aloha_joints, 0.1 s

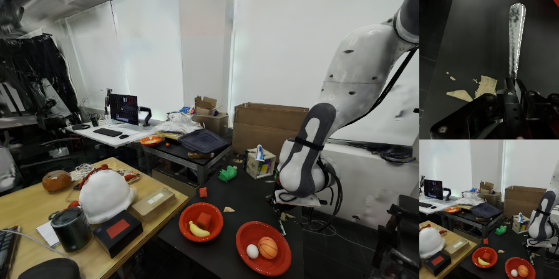R joints 5 52 -2 -126 22 179 30, 486 -12 41, 2 -1 -100, 76 65 0, 7. Camera 322 527 563, 70 -61 -36, -66 -76 1
[0.089, 0.901, -0.041, -2.200, 0.392, 3.130, 0.519, 0.08]

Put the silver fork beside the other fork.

[0.041, 0.840, -0.068, -2.201, 0.321, 3.067, 0.395, 0.00]
